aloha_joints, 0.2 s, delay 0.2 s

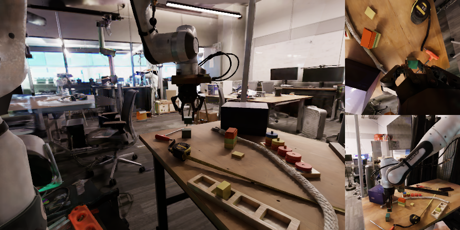R joints -18 21 38 -117 -18 134 -17, 564 188 94, 1 1 -100, -73 69 0, 33. Camera 71 -308 258, 62 75 -21, 77 -64 -3
[-0.315, 0.361, 0.663, -2.049, -0.314, 2.332, -0.288, 0.40]

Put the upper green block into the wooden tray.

[-0.511, -0.053, 0.661, -2.490, 0.032, 2.454, -0.358, 0.00]
